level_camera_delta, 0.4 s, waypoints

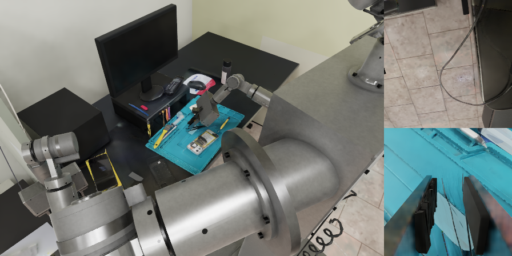R -2 913 895, -63 77 -12, -13 5 99, 20. L -407 812 402, -1 100 -1, 76 1 65, 96. Camera 958, 0 72 69, 100 -1 0

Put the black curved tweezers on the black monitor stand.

R544526520503480510501
